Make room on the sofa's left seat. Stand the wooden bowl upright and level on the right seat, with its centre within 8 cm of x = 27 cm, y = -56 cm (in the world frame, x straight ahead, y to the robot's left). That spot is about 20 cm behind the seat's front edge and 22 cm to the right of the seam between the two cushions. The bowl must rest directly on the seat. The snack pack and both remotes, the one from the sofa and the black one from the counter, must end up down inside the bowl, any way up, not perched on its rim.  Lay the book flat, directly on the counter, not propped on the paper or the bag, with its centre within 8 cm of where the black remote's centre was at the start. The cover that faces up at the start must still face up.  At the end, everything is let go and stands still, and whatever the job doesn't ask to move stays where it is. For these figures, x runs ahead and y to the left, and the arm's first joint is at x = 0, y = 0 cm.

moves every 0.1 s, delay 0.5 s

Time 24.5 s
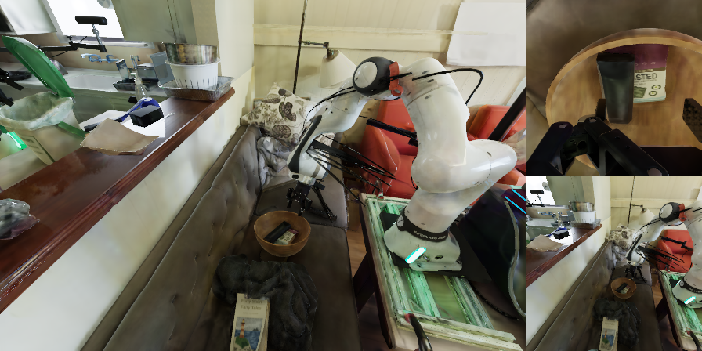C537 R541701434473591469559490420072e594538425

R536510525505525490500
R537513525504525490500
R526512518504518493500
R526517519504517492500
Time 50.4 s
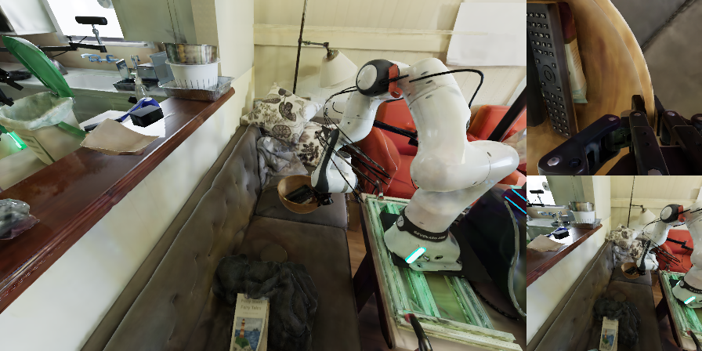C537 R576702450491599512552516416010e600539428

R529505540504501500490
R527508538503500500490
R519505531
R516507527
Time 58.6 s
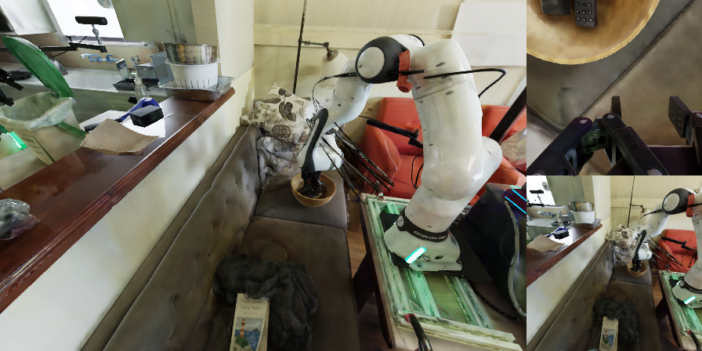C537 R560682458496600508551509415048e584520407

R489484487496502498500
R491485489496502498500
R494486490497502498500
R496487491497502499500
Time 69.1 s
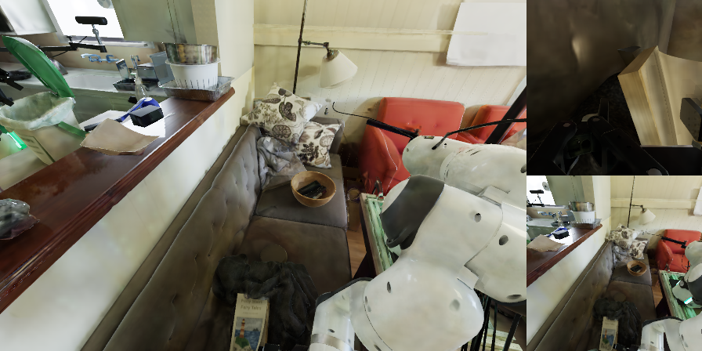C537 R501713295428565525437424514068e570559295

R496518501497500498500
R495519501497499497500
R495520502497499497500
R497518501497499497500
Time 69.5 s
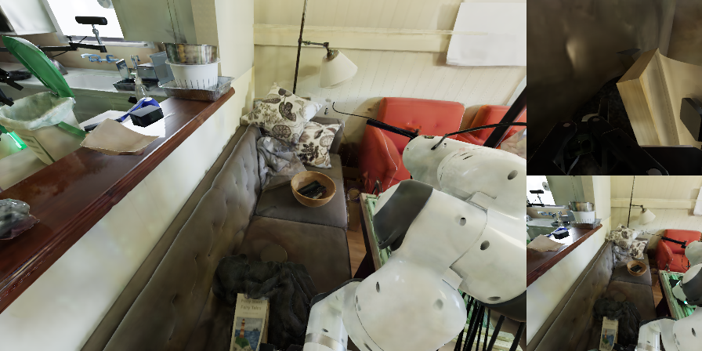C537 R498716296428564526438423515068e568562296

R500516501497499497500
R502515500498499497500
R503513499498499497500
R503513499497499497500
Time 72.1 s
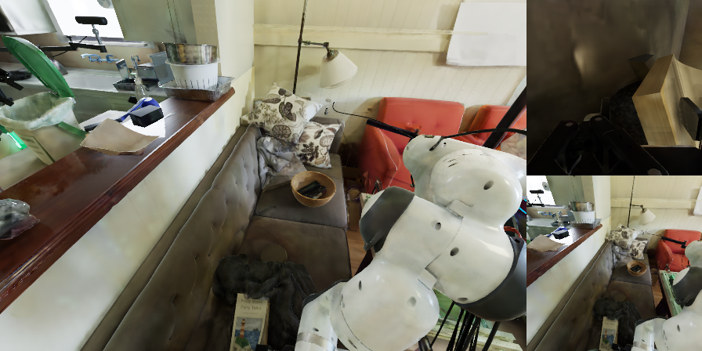C537 R495722296428565524437424515061e566568298

R501466498520486516473
R501457500515490512476
R499448502511494509477
R497435504508497506477
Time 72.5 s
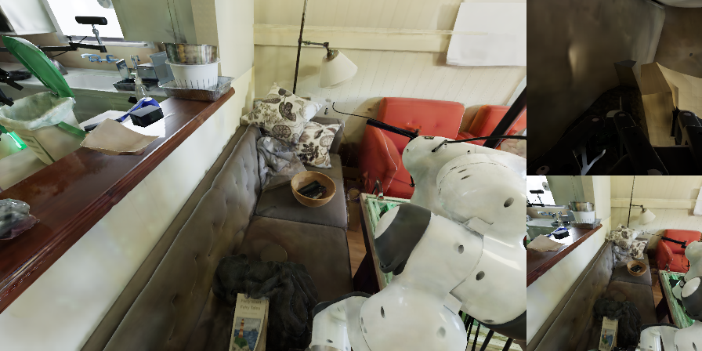C537 R494720295418552522446416498032e571571293

R496423505506499504490
R498411506506499503490
R501428505505499502490
R504425505505499502490
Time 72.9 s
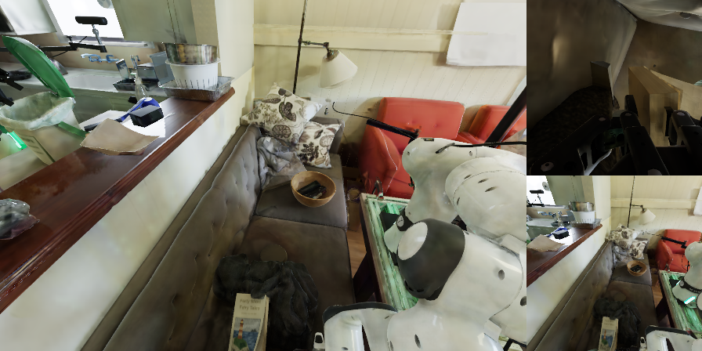C537 R495713292408536516461411477023e579572287

R500500500500500500490
R500500500
R500505500
R498503501
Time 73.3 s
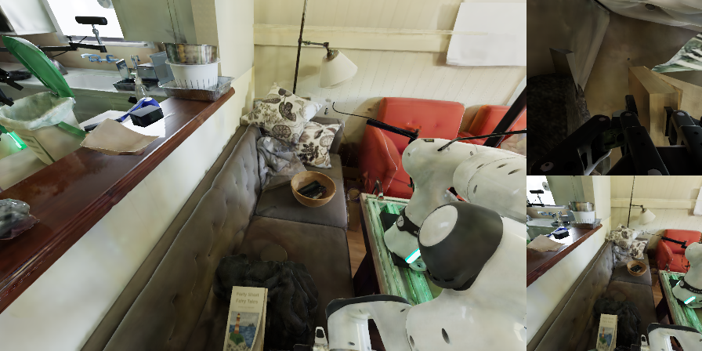C537 R493699292407533516463410475023e582562286

R496500500
R495498499
R495497498
R495497499
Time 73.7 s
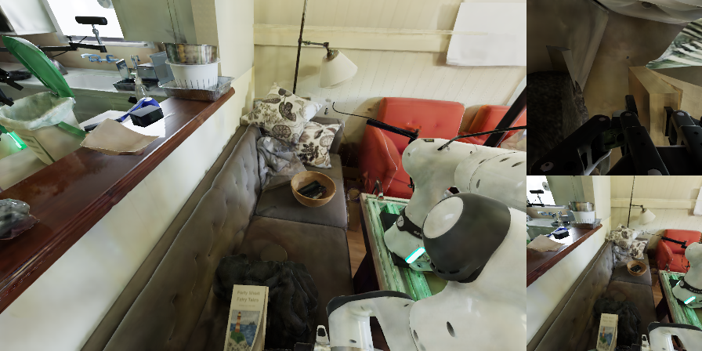C537 R494698292408535517462411477023e582559286

R496497500
R497498501
R498498501
R498498500
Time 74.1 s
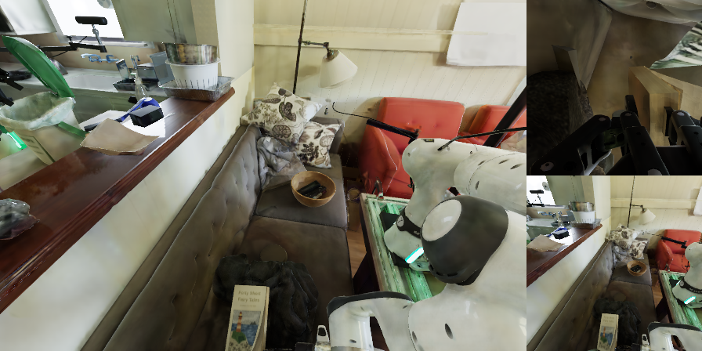C537 R494699293408535517462411477023e582560286

R499498500
R499498500
hold
hold
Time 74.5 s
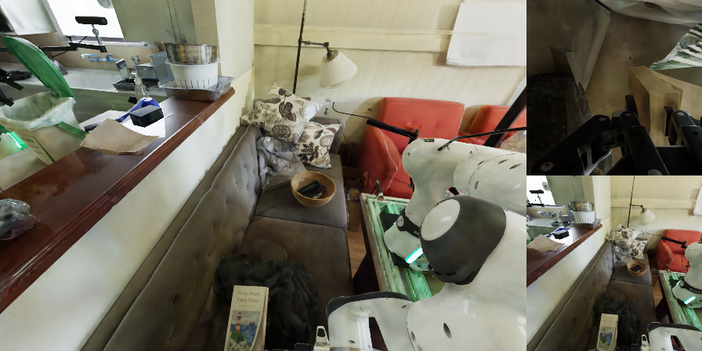C537 R494699293408535517462410477023e581560286

hold
hold
R504499507
R507498514
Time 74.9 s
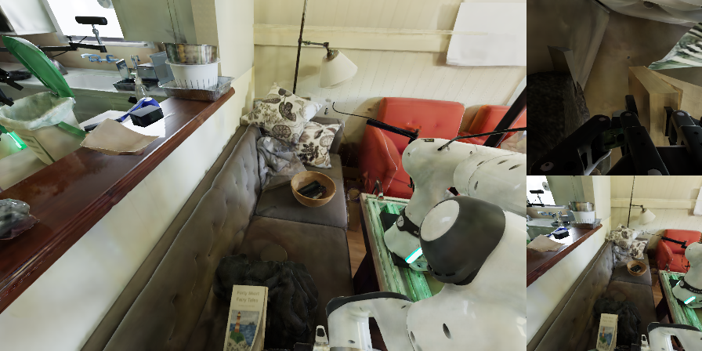C537 R493698293407534517463410476023e581560286

R509492519
R511485522
R510469520
R510455517
R507437512
R505425510497500499490
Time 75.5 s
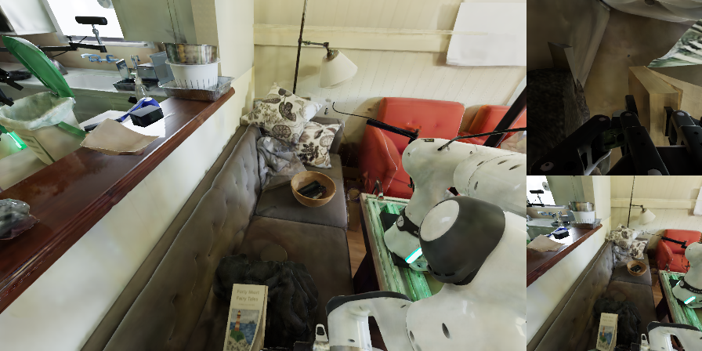C537 R493698294407534517463411475023e581560286

R499418510495501499490
R496416512493502498490
R493417513492502498490
R492418514492502497490
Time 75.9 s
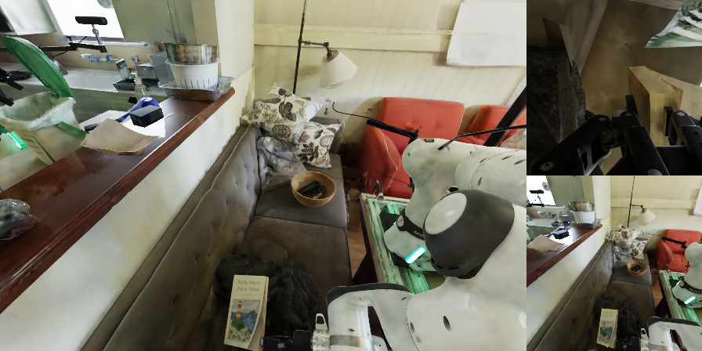C537 R494693300407533517464411473023e582556287

R492420513492502497490
R492421512492501497490
R492421511492501497490
R492422511492501497490
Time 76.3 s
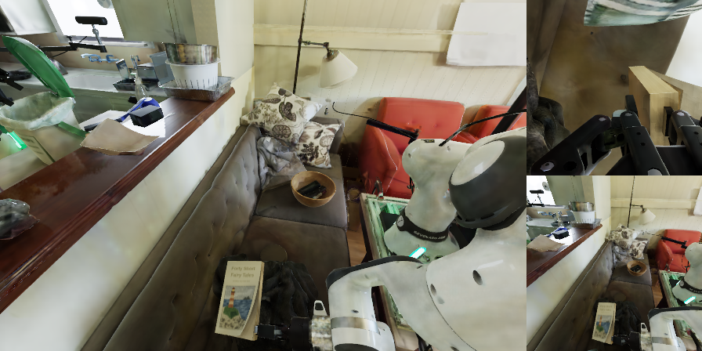C537 R489672302406530516467409475023e585539292

R492422511492501497490
R491422511492500498490
R490423510492500498490
R489423511492500498490
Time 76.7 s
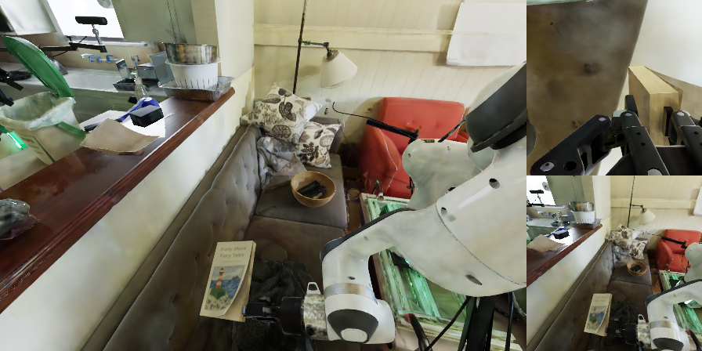C537 R481649305406529515468407482023e587521302

R488423510492500498490
R488423510492500498490
R487423509492499498490
R485422507491499499490
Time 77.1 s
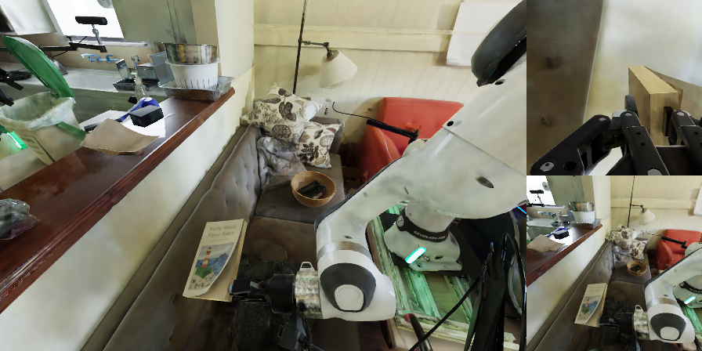C537 R474626308405528515470406488023e592506317

R481422507491499499490
R478422507491499499490
R471427508491499499490
R465430509491499500490
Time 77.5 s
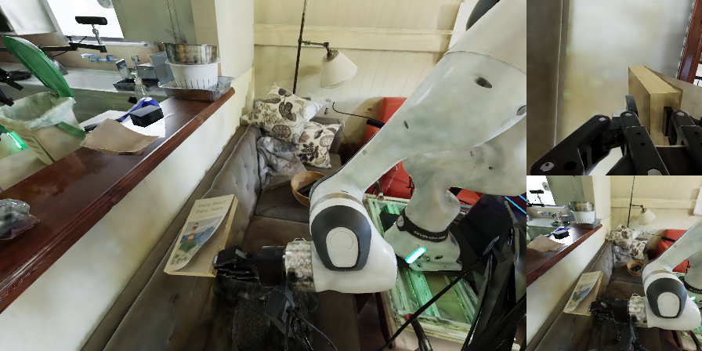C537 R468604311405528515471405493023e597497333

R455439511492499500490
R446448512493499500490
R445463510495499499490
R444477507
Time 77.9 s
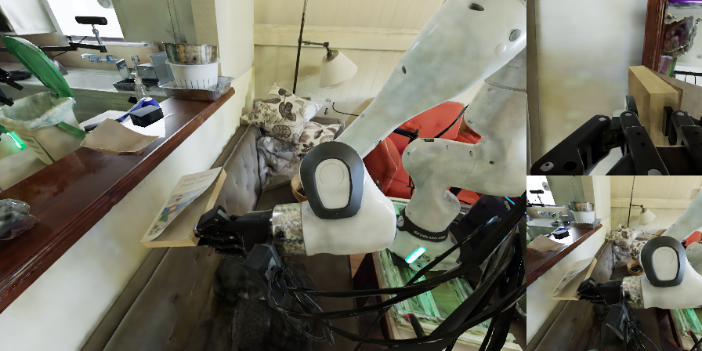C537 R461582315405528513472404500023e602492347

R445487502
R457494496
R456498496
R454501498
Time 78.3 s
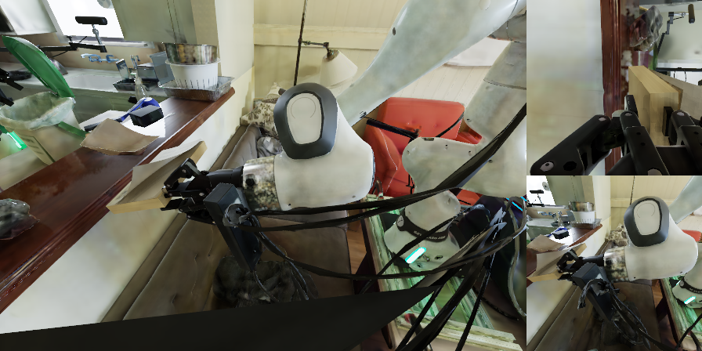C537 R449564321405528512473404507023e602492350

R448501502497499500490
R457500500497499500490
R456502499497498500490
R454504498497497499490
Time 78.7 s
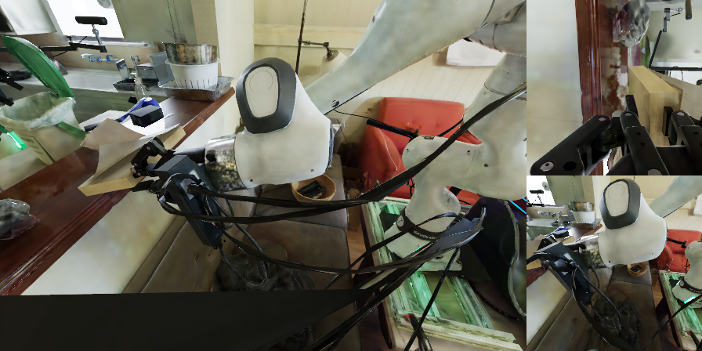C537 R436559326405528512472404506023e594496343

R452504499496497499490
R458503499496498499490
R461504498496498500490
R466503495496498500490
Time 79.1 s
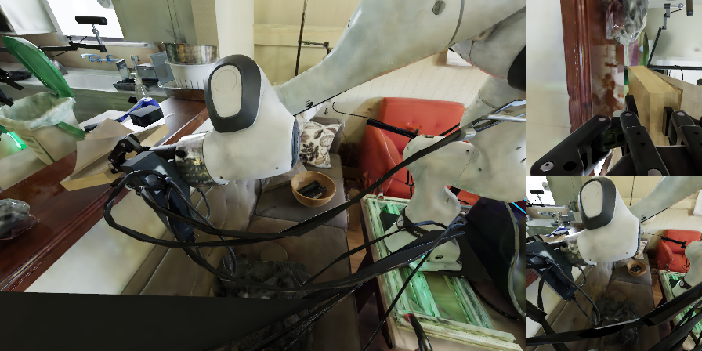C537 R425559330405528513473404506023e584501337

R469502494496497500490
R473501494496497499490
R477500494496498499490
R480499494496498499490
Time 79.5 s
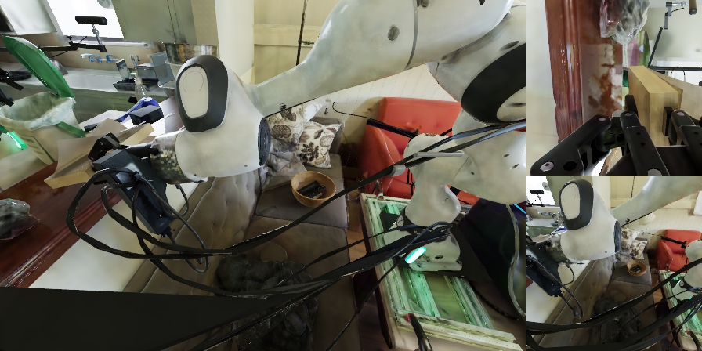C537 R414561333405528513472404505023e575508334

R483498494498497499490
R485498494498497500490
R486497495498497500490
R486497495498497499490
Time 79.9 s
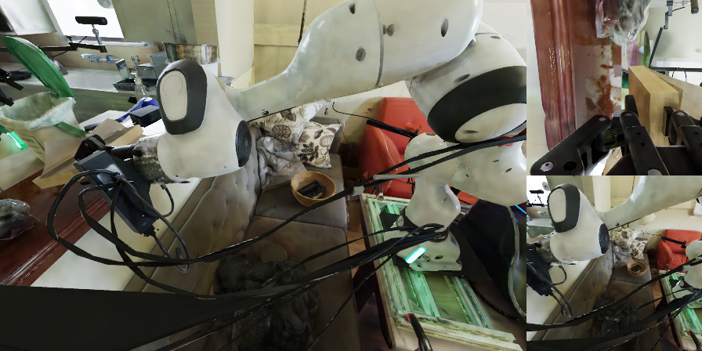C537 R407562334405528513473404506023e568515333

R489498494497498499490
R492498494498498499490
R495498492499497500490
R497497491499497500490
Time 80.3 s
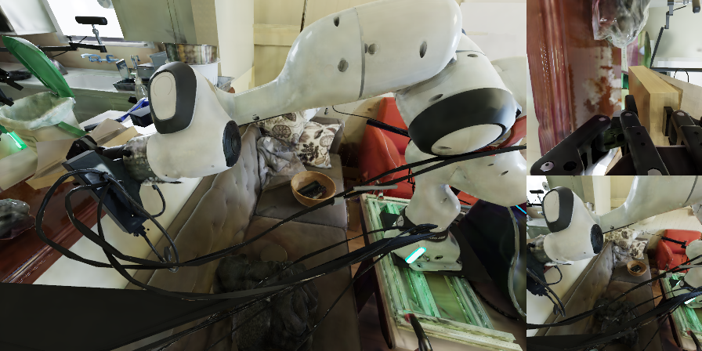C537 R403563335405528513473404507023e564519333

R498495492498497500490
R498495493497498500490
R498497494497498500490
R498499496
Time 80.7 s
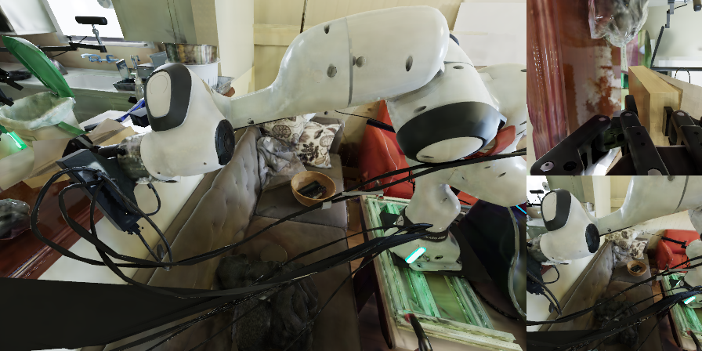C537 R400563336405528513472404508023e562521333

R499501498
hold
hold
hold
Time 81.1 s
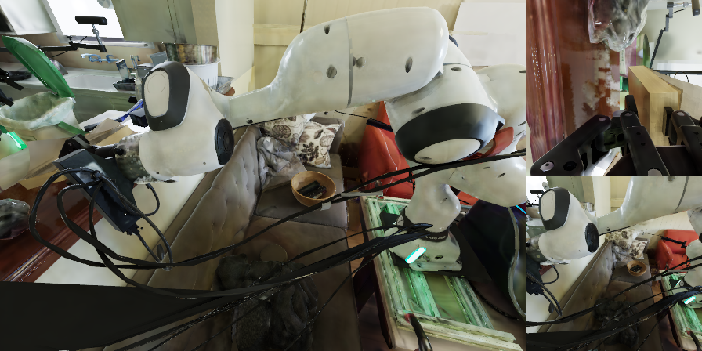C537 R400562334405528511472404507023e561522333

hold
hold
hold
hold
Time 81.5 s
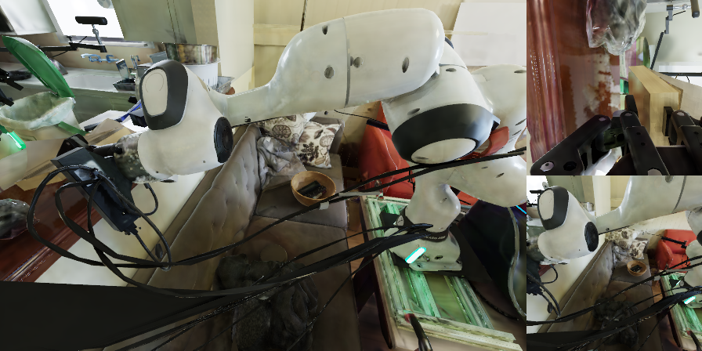C537 R399562334405528510472404509023e561522334

R496507503
R490515505
R490513505
R488515506499501500490
R487514505
R487513503
R489510501
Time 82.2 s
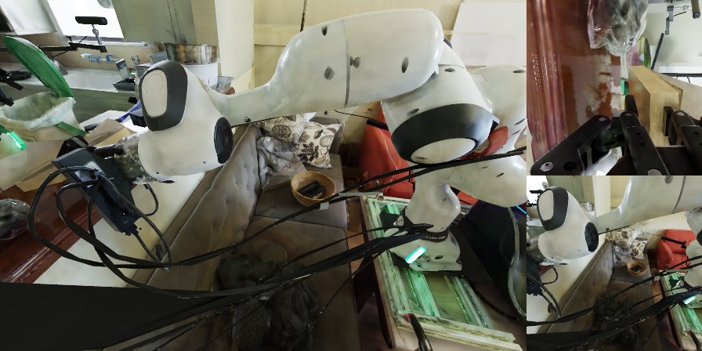C537 R399563333405529510472404509023e560523334

R490509500
R491507500
R491507501
R491507501
